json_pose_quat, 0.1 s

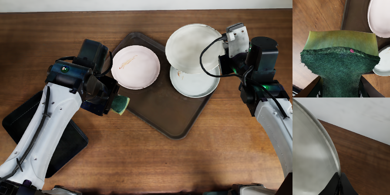R 441 -220 234, 86 13 -50, 27 -94 20, 3. L 284 121 206, 13 -26 -96, 88 -41 23, 38. Camera 17 33 921, 36 -2 -93, -2 -100 1
{"right": {"position": [0.441, -0.220, 0.234], "rotation": [0.021, 0.849, 0.169, 0.500], "gripper": 0.003}, "left": {"position": [0.284, 0.121, 0.206], "rotation": [0.147, 0.840, 0.522, -0.014], "gripper": 0.038}}

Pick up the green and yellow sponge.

{"right": {"position": [0.456, -0.250, 0.239], "rotation": [0.120, 0.779, 0.288, 0.543], "gripper": 0.000}, "left": {"position": [0.283, 0.119, 0.204], "rotation": [0.147, 0.841, 0.520, -0.019], "gripper": 0.036}}
